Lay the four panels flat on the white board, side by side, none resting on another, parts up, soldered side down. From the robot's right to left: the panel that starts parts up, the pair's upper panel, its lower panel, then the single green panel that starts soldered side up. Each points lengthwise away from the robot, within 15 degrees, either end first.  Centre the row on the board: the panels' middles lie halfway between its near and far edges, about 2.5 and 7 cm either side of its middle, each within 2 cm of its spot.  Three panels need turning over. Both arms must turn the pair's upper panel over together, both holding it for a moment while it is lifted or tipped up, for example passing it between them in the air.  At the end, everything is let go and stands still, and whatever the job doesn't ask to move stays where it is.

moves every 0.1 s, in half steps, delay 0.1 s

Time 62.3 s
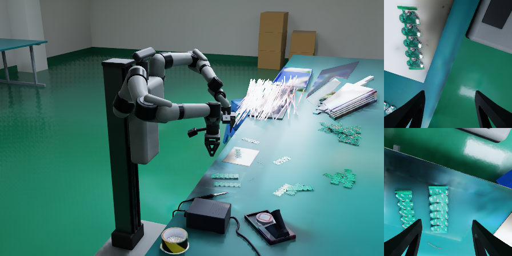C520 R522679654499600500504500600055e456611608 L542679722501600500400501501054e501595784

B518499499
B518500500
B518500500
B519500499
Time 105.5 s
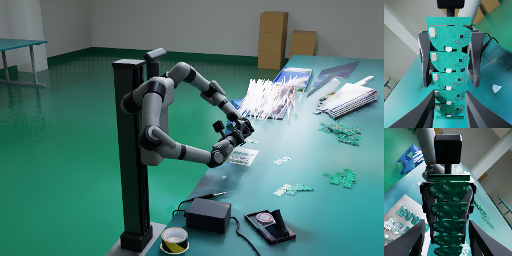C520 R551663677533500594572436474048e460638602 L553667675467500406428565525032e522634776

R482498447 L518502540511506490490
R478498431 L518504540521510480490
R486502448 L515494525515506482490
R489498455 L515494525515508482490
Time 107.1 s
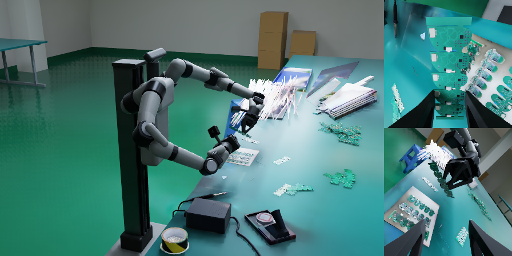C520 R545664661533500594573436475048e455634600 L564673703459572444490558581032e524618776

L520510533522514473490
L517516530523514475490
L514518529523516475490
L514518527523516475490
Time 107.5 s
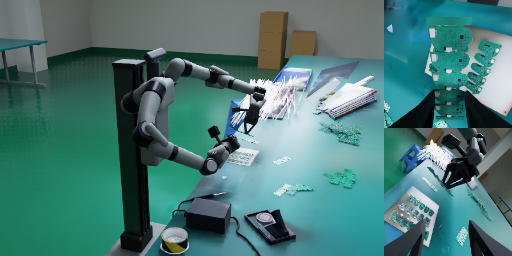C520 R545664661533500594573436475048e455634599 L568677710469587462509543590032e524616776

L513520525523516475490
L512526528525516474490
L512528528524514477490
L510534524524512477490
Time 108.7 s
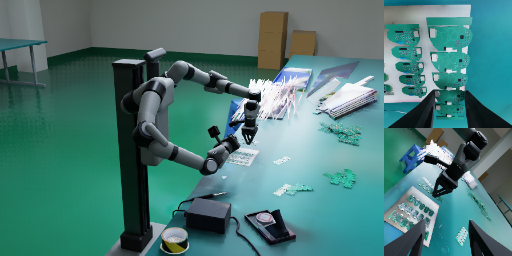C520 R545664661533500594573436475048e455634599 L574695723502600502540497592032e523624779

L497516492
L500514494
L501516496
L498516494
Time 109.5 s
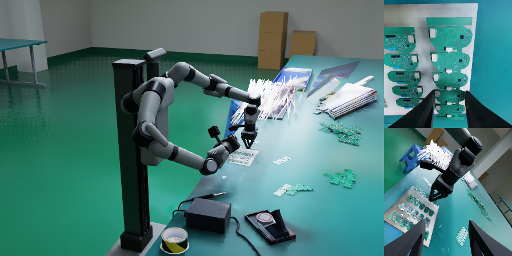C520 R545664661533500594573436475048e455634599 L574700723501600502540498592032e523628778

L499500496
L499500496
L499500496
hold
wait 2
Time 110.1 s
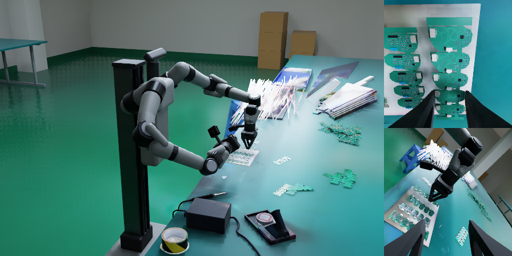C520 R545664661533500594573436475048e455634599 L574700722501600501540499592032e523629778

hold
L503504497
L504512494497500499490
L501516496
L496516499
L497510497
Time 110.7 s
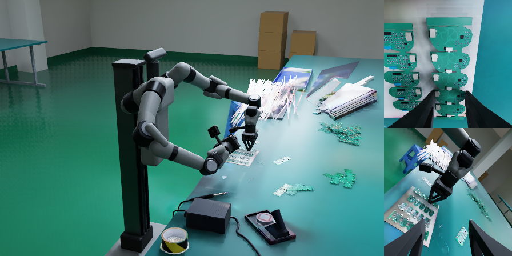C520 R545664661533500594573436475048e455634599 L575703722502600500539499592032e523631778

L499504496
L499500496500500500514
L497500499500500500509
L500498500500500500507
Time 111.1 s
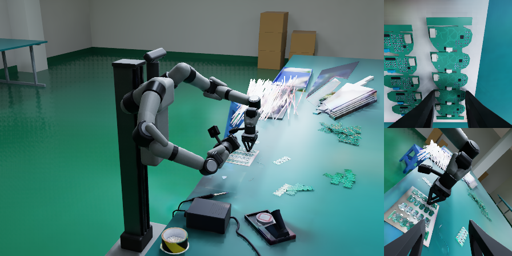C520 R545664661533500594573436475048e455634599 L575704722502600500539500592036e523632778

L499498498
L500498500
hold
L500486500
L500476500
L502446499
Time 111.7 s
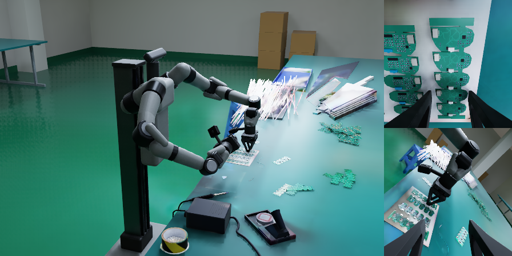C520 R545664661533500594573436475048e455634599 L574703721501600499539501592040e523631778

L504426505
L508406506
L508400506
L508424506
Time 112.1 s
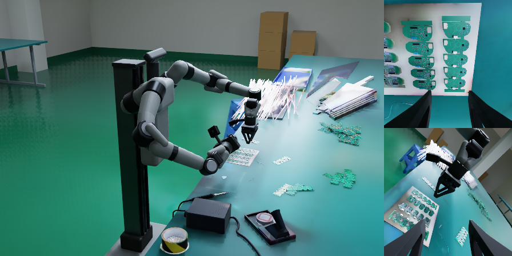C520 R545664661533500594573436475048e455634599 L574689720500600498540502592040e523622779

L509446507
L501478510e497472499
L499494509
L502496506
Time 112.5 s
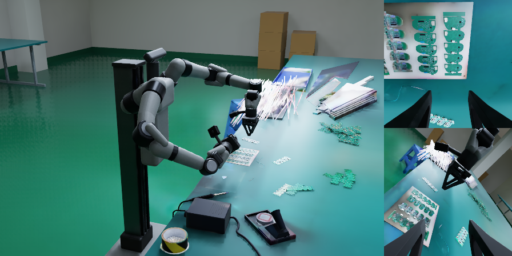C520 R545664661533500594573436475048e455634599 L574681720501600499540501592040e523614779

L502496506
L501496504
L501496504
L501496504
L501496502
hold
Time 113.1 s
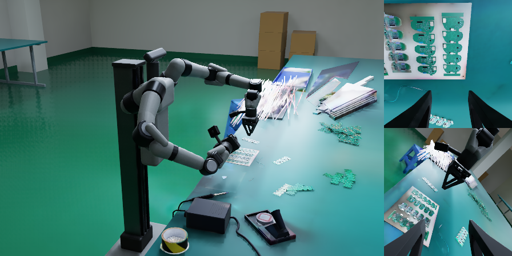C520 R545664661533500594573436475048e455634599 L574681721502600499539500592040e523614779

hold
hold
hold
hold
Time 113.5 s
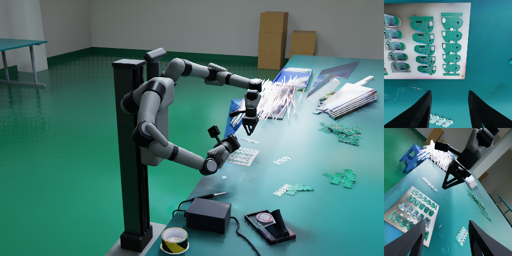C520 R545664661533500594573436475048e455634599 L574680721502600499539500592040e523614779

hold
hold
hold
hold
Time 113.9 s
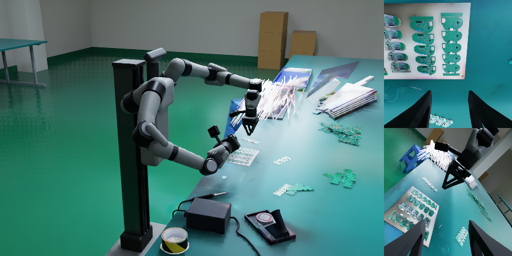C520 R545664661533500594573436475048e455634599 L574680721502600499539500592040e523614779

hold
hold
hold
hold
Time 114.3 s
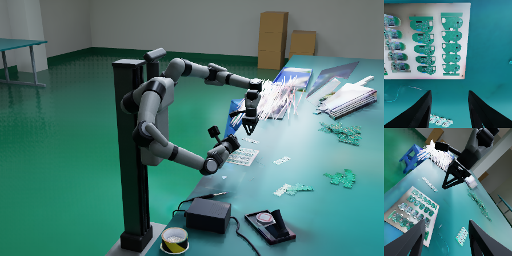C520 R545664661533500594573436475048e455634599 L574680721502600499539500592040e523614779

done
